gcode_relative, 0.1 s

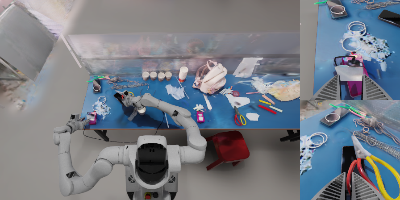R 546 250 103, 48 48 -74, 70 -71 0, 9. L 358 553 98, 61 -10 -79, -18 -98 -1, 42. Camera -125 -2 1328, 48 1 -88, 0 -100 -1

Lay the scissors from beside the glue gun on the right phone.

T1 G91 G1 X0.7 Y7.1 Z-11.3 A0.9 B-0.8 C0.1 S0.0
T2 G91 G1 X0.0 Y0.0 Z0.0 A0.0 B0.0 C0.0 S42.8
